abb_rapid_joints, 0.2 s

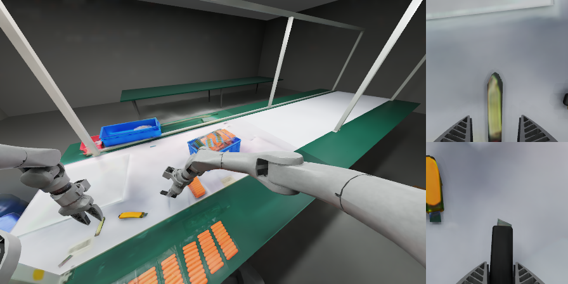R joints 12 3 -91 -64 55 -43 11, 473 299 85, 12 56 -82, 98 -21 0, 23. L joints -51 69 154 -54 -110 54 -17, 332 642 66, -5 -2 -100, 35 -94 0, 45. Base. Camera 54 24 733, 83 3 -56, 2 -100 -2
T_ROB_R: MoveAbsJ [12.1,2.9,-90.5,-64.0,54.9,-43.3,11.2], vmax, fine, tool0;
T_ROB_R: g_MoveTo 22.9;
T_ROB_L: MoveAbsJ [-51.1,69.4,153.8,-53.6,-110.3,53.7,-16.8], vmax, fine, tool0;
T_ROB_L: g_MoveTo 45.0;
Set_base [0.0,0.0,0.0];

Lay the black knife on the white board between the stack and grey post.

T_ROB_R: MoveAbsJ [11.8,3.6,-91.2,-62.1,54.3,-42.3,11.6], vmax, fine, tool0;
T_ROB_R: g_MoveTo 17.5;
T_ROB_L: g_MoveTo 46.1;
